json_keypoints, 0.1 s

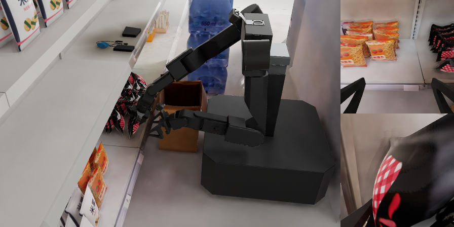R 585 -32 185, 44 10 -89, 89 4 44, 47. L 437 232 363, 91 1 -41, 0 -100 -1, 100. Camera 155 1563 1371, 12 -82 -56, -99 -14 0
{"right": {"points": [532.7, -44.9, 292.4, 555.5, -33.7, 170.5, 615.1, -31.0, 200.1]}, "left": {"points": [326.9, 230.7, 411.9, 436.7, 172.0, 362.2, 436.3, 291.7, 364.0]}}

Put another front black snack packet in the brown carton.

{"right": {"points": [531.6, -45.6, 291.8, 554.8, -32.5, 170.8, 610.5, -30.8, 197.4]}, "left": {"points": [326.9, 231.7, 414.1, 436.7, 173.2, 364.4, 436.3, 292.6, 366.2]}}
